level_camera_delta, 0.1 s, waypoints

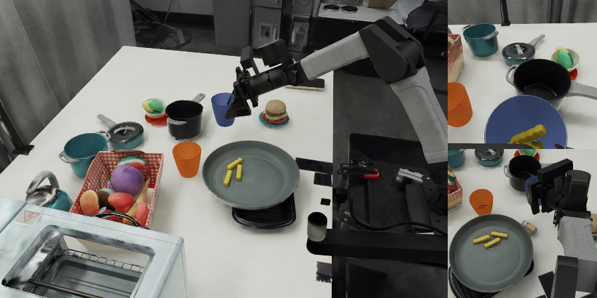R 14 630 940, -90 42 5, 9 6 99, 65. Camera 742, 0 64 77, 100 1 0

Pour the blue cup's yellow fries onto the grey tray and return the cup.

R503492501501502500490
